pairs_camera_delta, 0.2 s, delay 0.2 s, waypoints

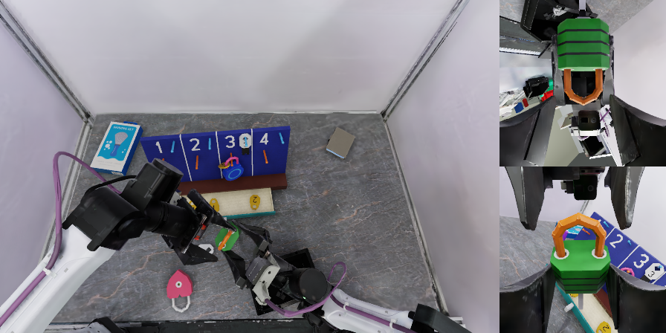R -46 158 645, -84 -54 -1, 54 -84 -4, 58. L -61 153 585, 61 35 71, 53 -85 -4, 66. Camera 877, 1 -47 -88

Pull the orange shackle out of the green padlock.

R: position x=+0 y=-1 z=+0 rotation rx=-0.2 ry=+0.7 rz=+0.0 grip=-42 | L: position x=+2 y=-1 z=+16 rotation rx=+0.9 ry=+0.8 rz=+1.1 grip=+1
